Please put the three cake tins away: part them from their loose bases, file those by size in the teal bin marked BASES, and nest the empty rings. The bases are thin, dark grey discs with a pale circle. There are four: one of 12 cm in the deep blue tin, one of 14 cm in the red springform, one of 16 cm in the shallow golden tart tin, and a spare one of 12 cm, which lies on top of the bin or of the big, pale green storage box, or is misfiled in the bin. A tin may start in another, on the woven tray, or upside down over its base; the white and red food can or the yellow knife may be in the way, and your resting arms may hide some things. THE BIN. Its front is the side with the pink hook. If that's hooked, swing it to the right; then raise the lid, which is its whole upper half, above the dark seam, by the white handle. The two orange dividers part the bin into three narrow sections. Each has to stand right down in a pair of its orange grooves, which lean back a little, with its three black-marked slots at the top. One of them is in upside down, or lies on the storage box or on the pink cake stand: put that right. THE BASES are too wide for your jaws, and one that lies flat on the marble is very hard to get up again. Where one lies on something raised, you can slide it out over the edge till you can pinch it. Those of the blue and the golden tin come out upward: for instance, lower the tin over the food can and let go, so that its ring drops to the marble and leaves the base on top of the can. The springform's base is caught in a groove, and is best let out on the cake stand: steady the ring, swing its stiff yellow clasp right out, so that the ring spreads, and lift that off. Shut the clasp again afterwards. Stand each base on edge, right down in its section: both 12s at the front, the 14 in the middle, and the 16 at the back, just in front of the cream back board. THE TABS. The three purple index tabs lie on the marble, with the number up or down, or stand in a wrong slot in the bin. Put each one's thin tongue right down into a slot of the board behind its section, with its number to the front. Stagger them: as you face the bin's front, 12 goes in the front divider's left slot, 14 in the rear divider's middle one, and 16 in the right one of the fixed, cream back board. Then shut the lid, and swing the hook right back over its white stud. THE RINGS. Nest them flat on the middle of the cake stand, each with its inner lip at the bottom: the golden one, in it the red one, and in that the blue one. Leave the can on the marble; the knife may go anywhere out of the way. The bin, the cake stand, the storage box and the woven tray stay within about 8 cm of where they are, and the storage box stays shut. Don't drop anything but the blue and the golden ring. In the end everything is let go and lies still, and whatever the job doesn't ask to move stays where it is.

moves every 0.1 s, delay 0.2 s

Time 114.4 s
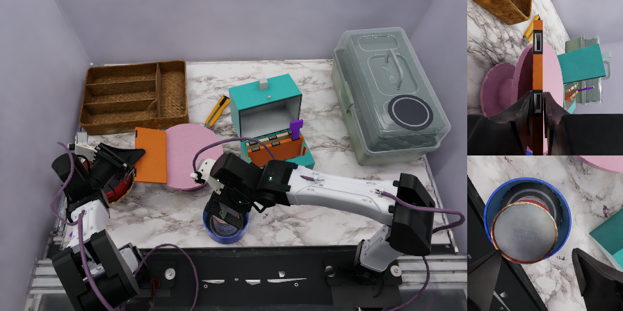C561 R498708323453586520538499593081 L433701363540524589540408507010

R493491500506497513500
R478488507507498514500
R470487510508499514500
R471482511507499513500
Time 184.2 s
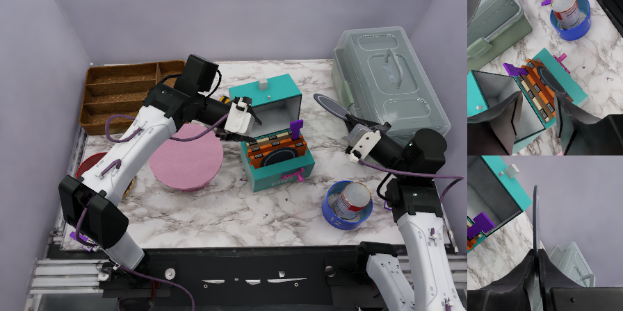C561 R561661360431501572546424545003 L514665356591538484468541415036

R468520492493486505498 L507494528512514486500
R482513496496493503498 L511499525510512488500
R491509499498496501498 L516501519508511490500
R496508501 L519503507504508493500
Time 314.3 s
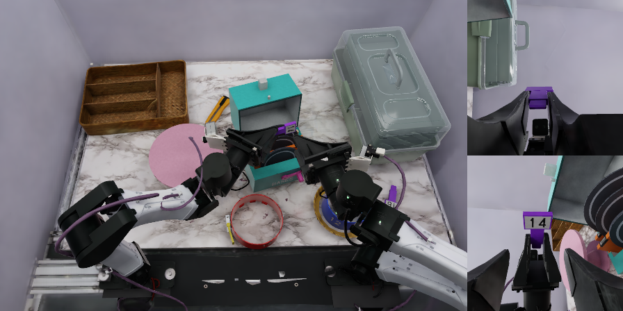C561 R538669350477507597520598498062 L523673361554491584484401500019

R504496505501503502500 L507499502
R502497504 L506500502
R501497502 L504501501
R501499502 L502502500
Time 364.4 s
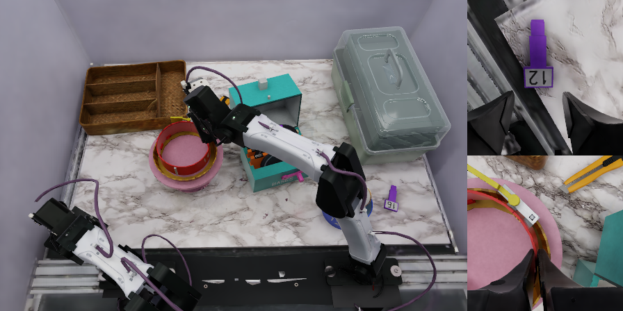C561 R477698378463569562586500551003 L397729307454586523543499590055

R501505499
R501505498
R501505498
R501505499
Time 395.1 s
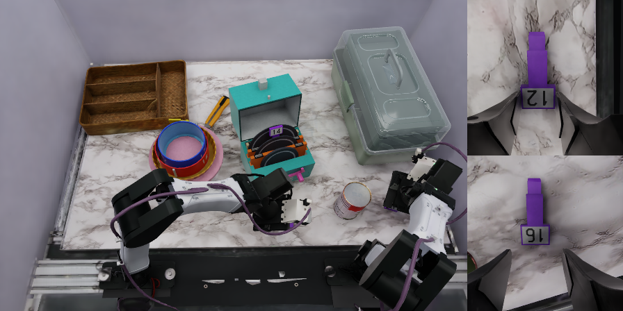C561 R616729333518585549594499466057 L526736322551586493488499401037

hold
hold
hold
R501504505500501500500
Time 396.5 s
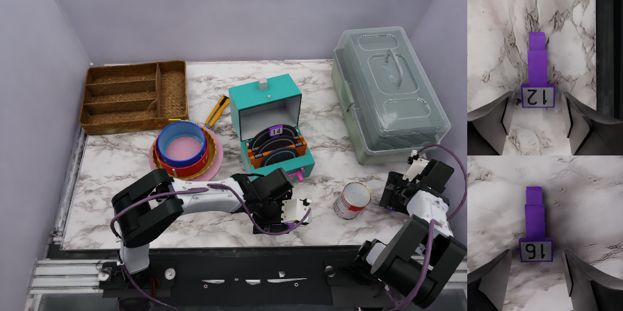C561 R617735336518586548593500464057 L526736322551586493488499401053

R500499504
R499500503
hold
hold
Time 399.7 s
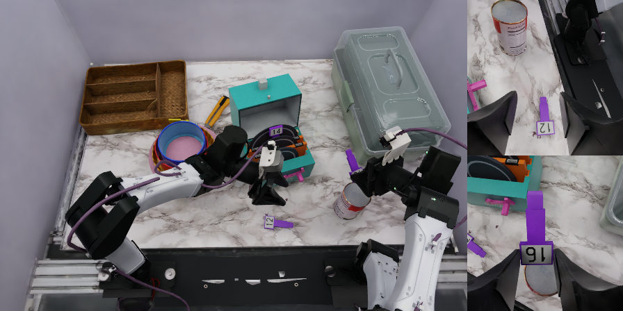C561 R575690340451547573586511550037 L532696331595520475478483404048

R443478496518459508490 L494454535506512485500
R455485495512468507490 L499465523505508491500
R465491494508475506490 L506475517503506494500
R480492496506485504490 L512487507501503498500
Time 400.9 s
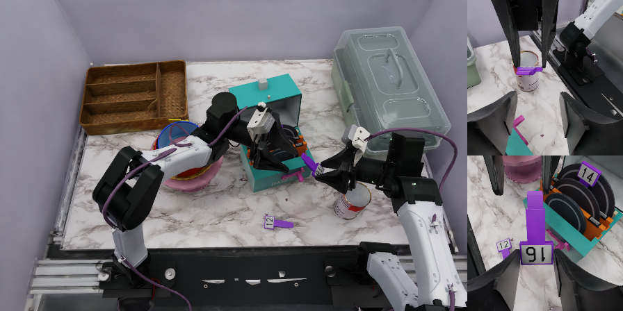C561 R551685339414529541544504590037 L535681344590499457457496410048

L503497505
L501500503
L500502501
L500502501
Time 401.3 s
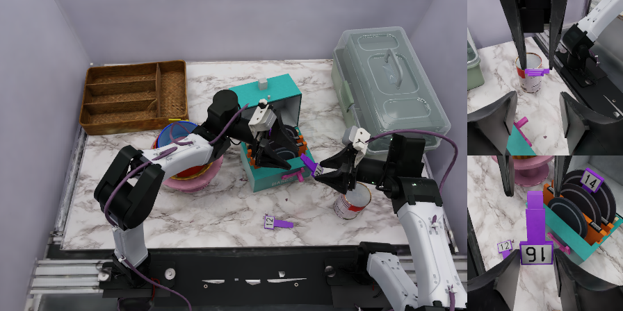C561 R550684338412528540542502591037 L536679345591499458458496409048

hold
hold
hold
hold
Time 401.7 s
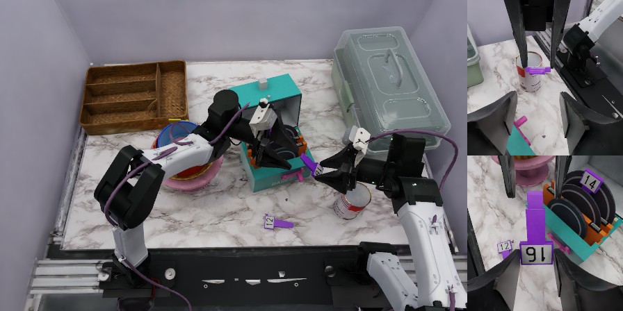C561 R550684339412527540542502591037 L536680346591499459459494409048

hold
hold
hold
hold
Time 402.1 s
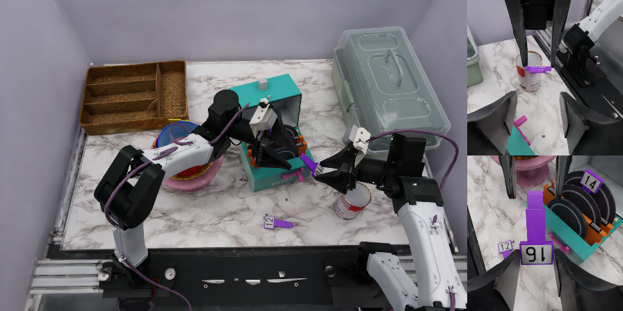C561 R550684338412528540542502591037 L536680346591499459459493409048

L507496499501500498500
L515493499502499496500
L520493497502499496500
L521494495502499497500
L519495493
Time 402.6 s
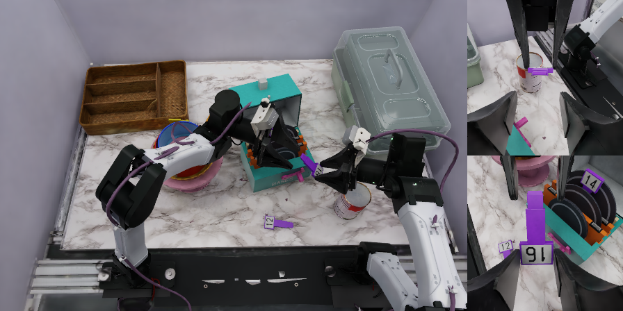C561 R550684338412528539542503591037 L537680346591499459459493409048

L517496494
L515499493501500499500
L514503493
L510503495
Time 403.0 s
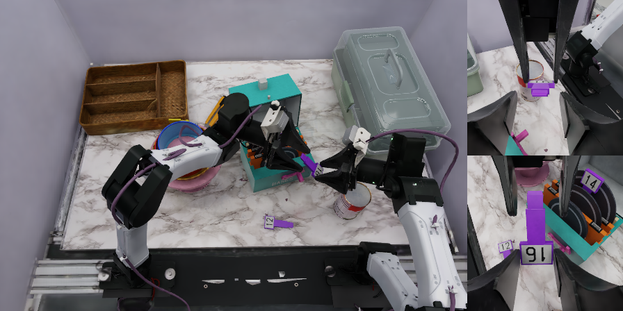C561 R550684338412528540542503591037 L543679343591498459459495409048

L506502497
L504500499
L502499500
L502499500
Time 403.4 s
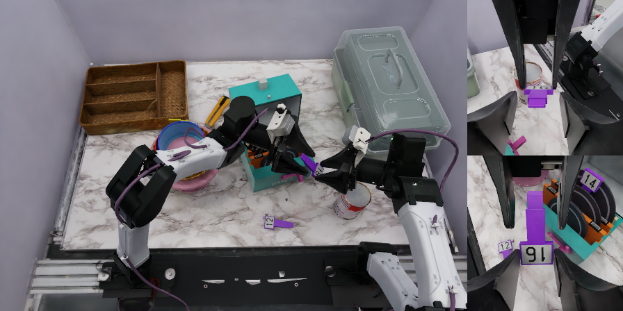C561 R550684338413528540542503591037 L545680342591498459458494409048

L502499499
L502499499
L502499499
hold
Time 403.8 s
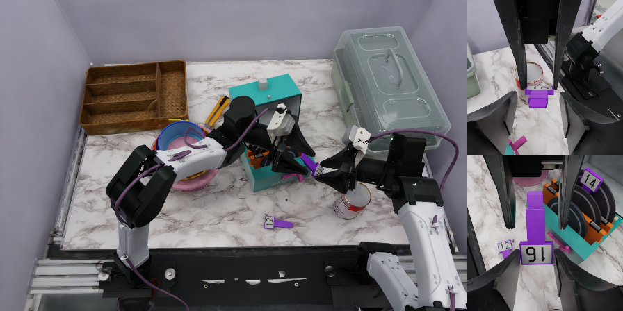C561 R550684338413528540542503591037 L546680342591498459459494409048

hold
hold
hold
hold
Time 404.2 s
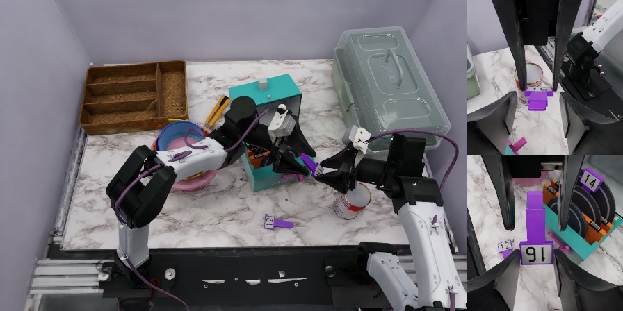C561 R550684338413528540542503591037 L546680342591498459459494409048

L500500500500500500460
L500500500499500500460
L500500500499500500462
L500500501499500500481
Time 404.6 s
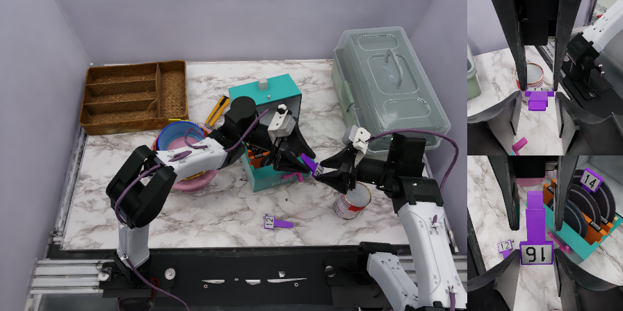C561 R550684338413528540542503591037 L546680342591498459459495409029

L500500500500500500481
L500500500500500500481
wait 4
R499501499500500501520
R498502498500499501520
R498502498500499501519
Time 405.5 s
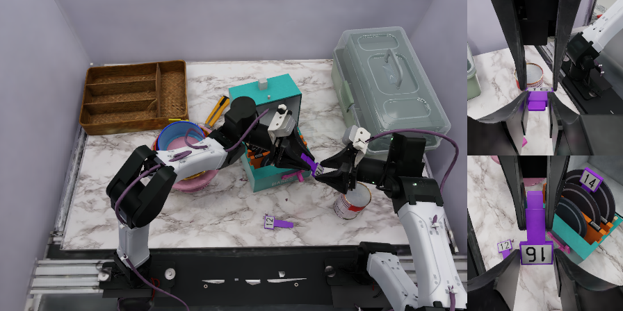C561 R550684339413528540542503591037 L546680342591498459459495409019

R498503499
R499503499
R499503499
R499503499
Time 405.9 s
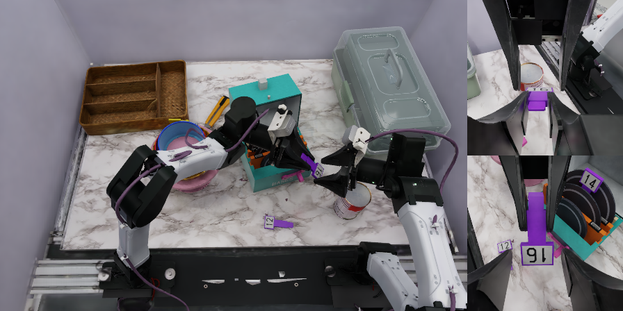C561 R550684339413528540542502591056 L546680342591498459459495409019

R499503499
R499503499
R499504498
R499503498
R499502498
hold
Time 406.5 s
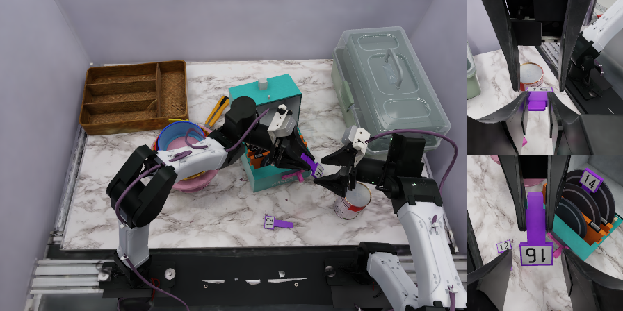C561 R550684339413528540542502591056 L546680342591498459459495409019

hold
hold
hold
R507495489501497499500 L491498504501500499490
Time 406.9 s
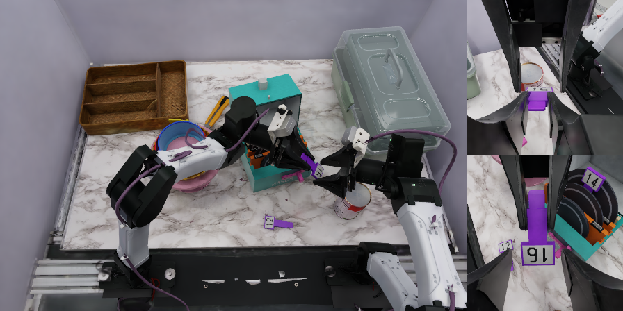C561 R550685338412528539542503591056 L546680342591498459459495409019

R515491477503494499500 L482498508503500498490
R525485476503496499500 L475497513512496494490
R531479480504498500500 L470496516521492490490
R522484488499498501500 L466494512532488486490
R513487492496498503500 L466487508542486482490
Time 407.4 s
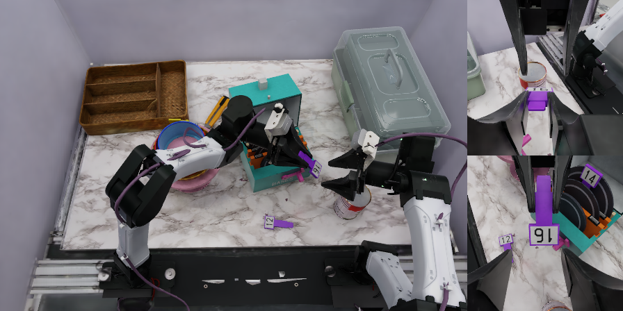C561 R556682336413528540542500591056 L544681344592498461461498408019

R494485499491492505500 L468482504548485481490
R480481506487487506500 L470481504551485481490
R467478513478485508500 L472483504551484482490
R460477516469485510500 L473486505551483483490
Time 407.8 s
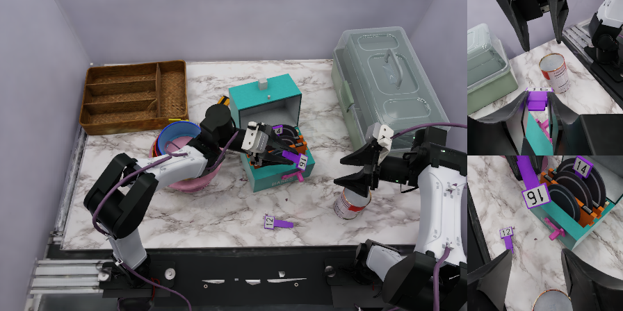C561 R561681337411529536539506592056 L534679345595496470473533410019

R461473518462491509505 L473488504551483485490
R464469519460495507505 L473487505551482485490
R467464518458500505505 L473486504552482487490
R468462517458502504500 L472485504552481487490
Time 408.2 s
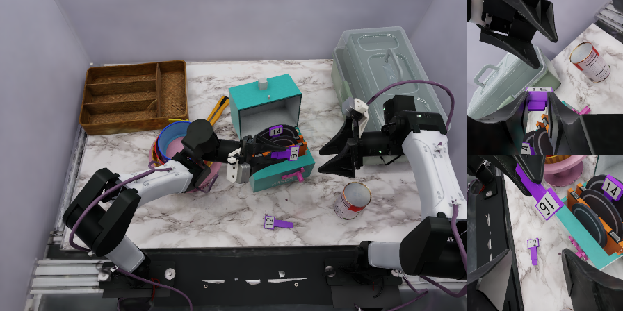C561 R549676343405529511521535591059 L528675345598492479491573432019

R469461517457503503500 L472486503551480489490
R468462519457504502500 L471486503551479489490
R467464520460503501500 L469487502550479491490
R466466520462502500500 L468486501549478492490
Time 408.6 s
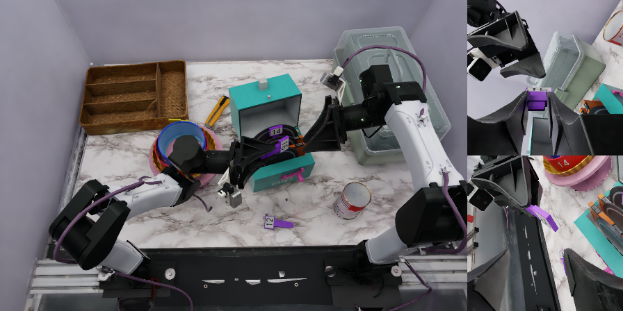C561 R538667350404528499519566572062 L521672344599488489509595471019

R465473516471499500500 L468487501544479494490
R465481511478497500500 L468488500540480496490
R471491501485497500500 L472491500529484497490
R477495496492497500500 L476495500520487498490
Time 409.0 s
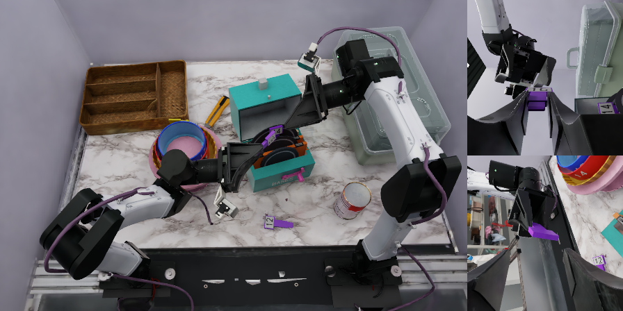C561 R527660357404527490519586548062 L514669344599483500517597514019

R487494496497499501500 L483498500512491499490
R494495498 L488501501507494499490
R499496499 L491502501504495500490
R501494498 L492503502502496500490
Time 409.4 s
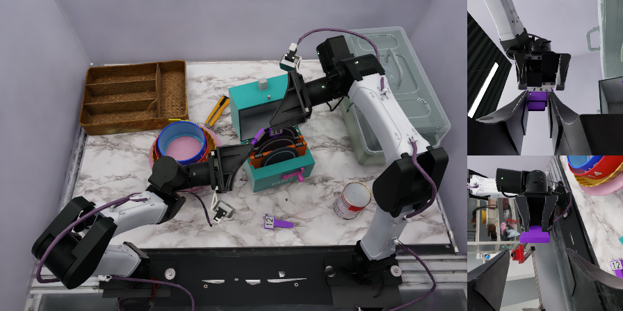C561 R520659357405526484518590540062 L509667343598480505517592535019

R502494497 L493505502501496500490
R502494497 L493505502500497500490
R502494497 L494504501
R502494497 L496500501
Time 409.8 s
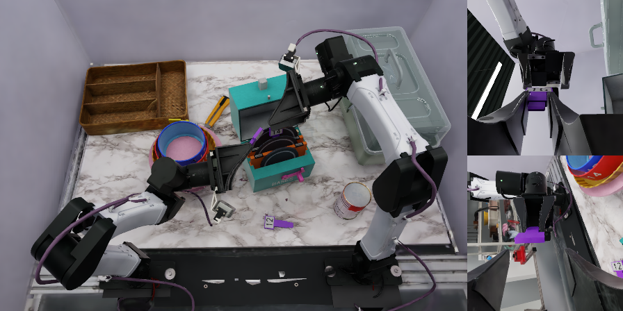C561 R519660357405526484518591538062 L509666343598480506517591537019

R502494497 L498498499
R502495497 L499498499
R501496498
hold
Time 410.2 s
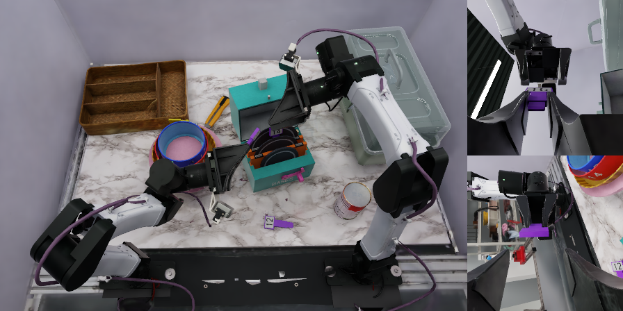C561 R520659357405526484518590539062 L507667343598480508516591538019

hold
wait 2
R493500502500503502500
R486498503502506505500
R482501500501507505500
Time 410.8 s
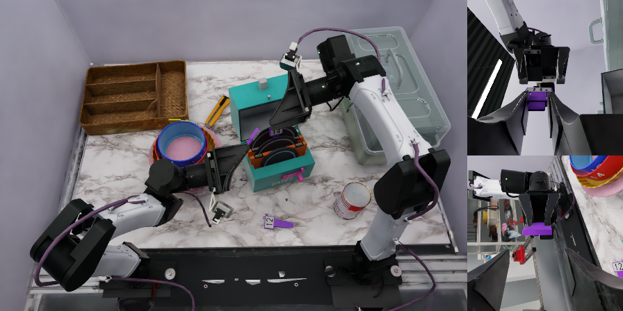C561 R520658356404525484517590540062 L507667343597479508516591538019

R480500498502505504500
R478499502503504503500
R479504505502503501500
R480509506501503499500
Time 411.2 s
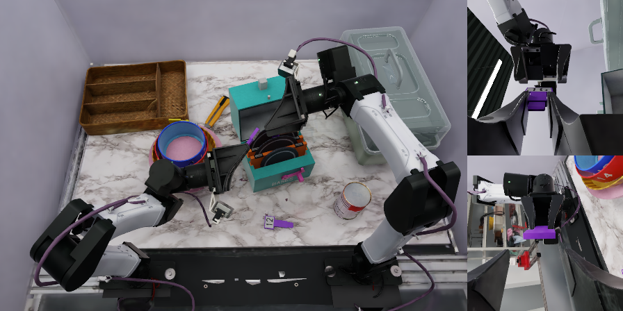C561 R516659353403521487515592537062 L507667343597479508516591538019

R481509505501503498500
R486508506502503498500
R491507508502504498500
R494507509503504498500
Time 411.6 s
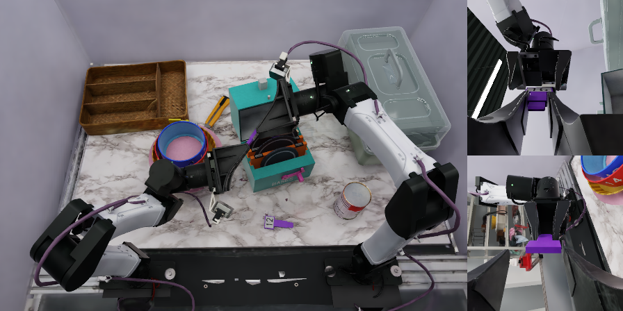C561 R512659352403519485513592536062 L507667343597479508516591538020

R495507509502504497500
R496508508502504497500
R496508508502504497500
R496507507502504498500
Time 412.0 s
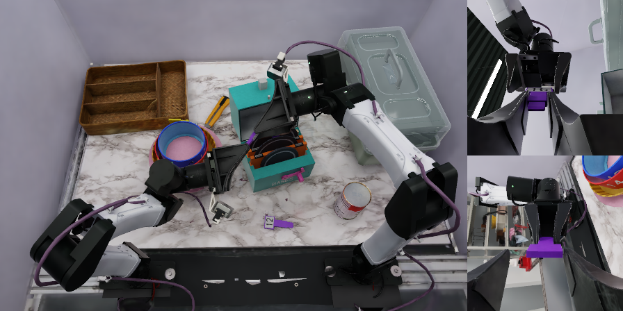C561 R511659352403519486513592536062 L507667343597479508516591538020

R496506505501502498500
R498504503
hold
hold
